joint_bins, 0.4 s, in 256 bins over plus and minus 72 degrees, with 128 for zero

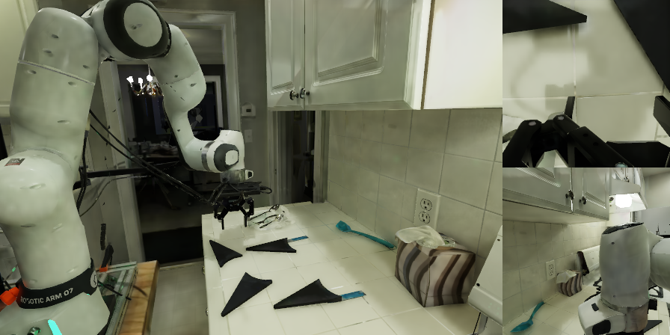R joints 15 18 20 -135 -14 150 -42, 403 296 53, -3 -2 -100, -100 2 3, 78. Camera 282 -526 462, 22 95 -23, 97 -24 -4

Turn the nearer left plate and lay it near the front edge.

122 124 129 112 123 141 106 221
